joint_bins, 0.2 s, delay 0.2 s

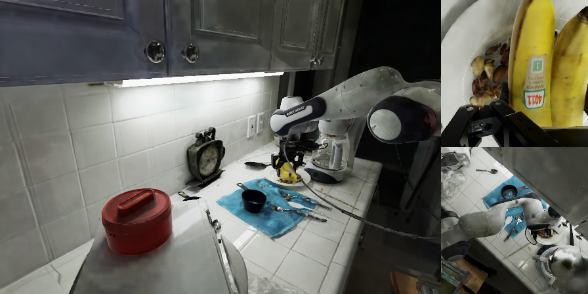R joints -27 43 -19 -77 12 117 9, 550 -482 26, -5 -2 -100, 82 57 -5, 65. Camera 395 525 506, 41 -85 -34, -90 -44 2

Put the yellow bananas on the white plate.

128 128 128 128 129 128 127 199
